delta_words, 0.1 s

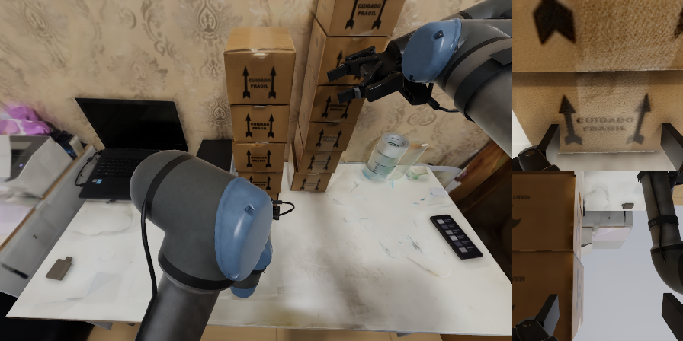R 154 210 434, -90 44 1, -1 0 -100, 88. L 11 703 496, 3 50 87, 100 0 -3, 87. Camera 745, 0 72 69, 100 0 0

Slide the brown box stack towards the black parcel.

R right 0 L down 1 away 10 tipaway 0 close 1
